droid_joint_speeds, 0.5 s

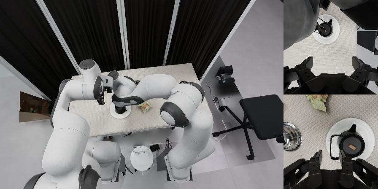R joints 23 19 22 -119 -22 137 136, 435 152 136, 12 -7 -99, -86 50 -14, 38. L joints 0 -41 1 -153 -1 113 45, 337 250 315, 3 -2 -100, -100 -2 -3, 85. Camera -108 32 1157, 48 -2 -88, -1 -100 2

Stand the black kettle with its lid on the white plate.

done
